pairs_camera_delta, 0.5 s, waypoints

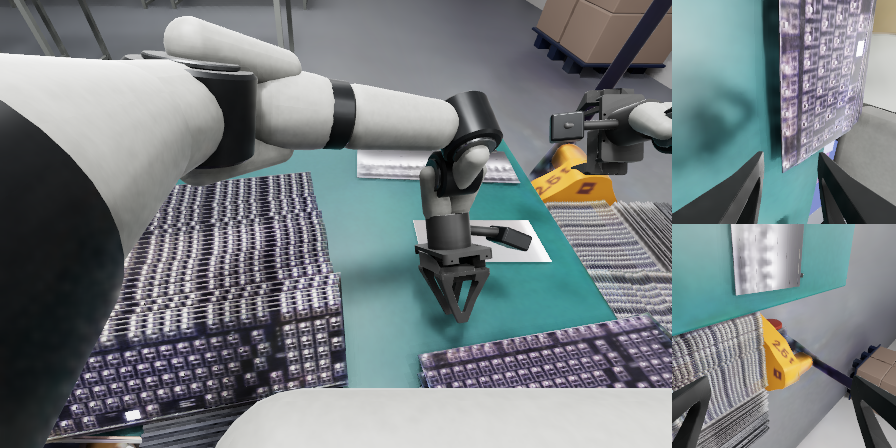R 438 -149 598, -1 -2 100, 0 -100 -2, 89. L 166 119 461, 12 99 7, 13 6 -99, 33. Base. Camera 481, 1 -70 -72

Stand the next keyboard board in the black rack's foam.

R: rotation rx=-0.1 ry=+0.6 rz=+0.5 grip=+1 | L: position x=+0 y=+8 z=-4 rotation rx=-3.0 ry=-0.1 rz=-0.1 grip=-1 | base forward=+0 left=+0 turn_left=+0.1
